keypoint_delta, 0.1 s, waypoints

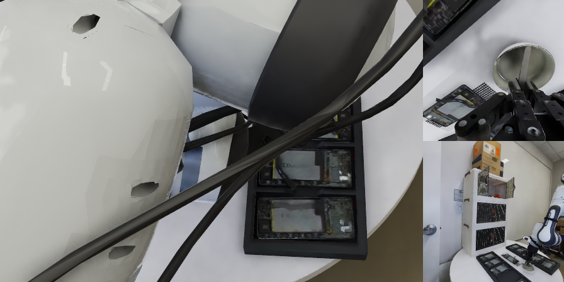R -135 821 493, -21 95 21, -68 1 -73, 10. Camera 864, -10 83 54, 99 12 0

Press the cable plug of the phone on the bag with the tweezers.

R495463520505506475519505490
